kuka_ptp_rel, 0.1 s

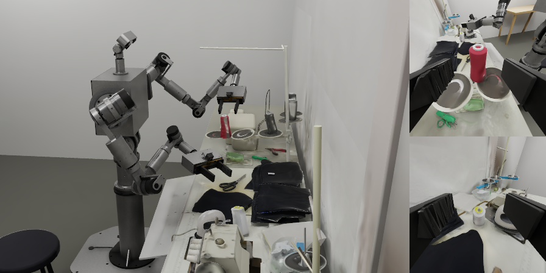R joints 125 -98 -118 -99 -68 111 61, 416 -353 186, 67 -73 -14, -73 -68 3, 72. L joints 37 84 -114 -89 -78 114 49, 411 225 272, -12 -88 -47, -98 18 -8, 72. Camera 512 -1836 884, -10 93 -34, 99 10 0

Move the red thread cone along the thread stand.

R: GRIP(71.8)
L: PTP_REL {A1 0.04, A2 0.09, A3 -0.13, A4 0.13, A5 -0.15, A6 -0.02, A7 0.18}
